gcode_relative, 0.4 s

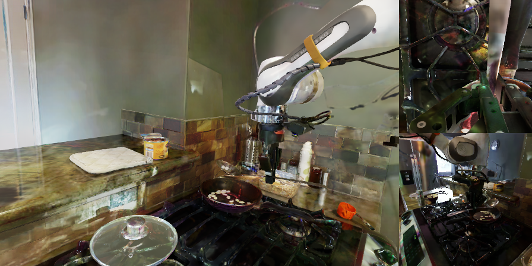R 466 -179 160, -9 -1 -100, -6 100 0, 13. Camera 211 488 413, 62 -77 -18, -77 -63 6

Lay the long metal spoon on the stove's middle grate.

G91 G1 X1.6 Y46.2 Z-2.1 A0.2 B-0.8 C-0.5 S0.4
